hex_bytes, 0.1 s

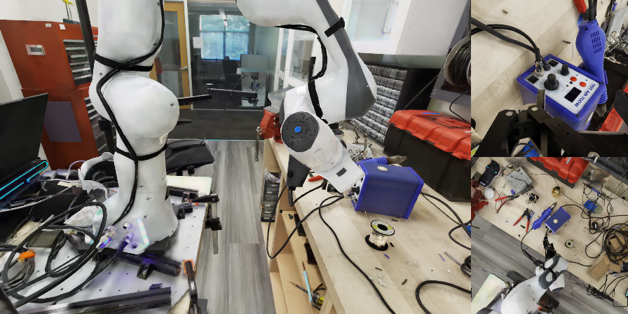R 322 328 574, 60 57 56, 16 -77 62, 78. Camera 465, 1 44 90, 100 -3 0

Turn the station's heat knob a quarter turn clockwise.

800800800800800800000
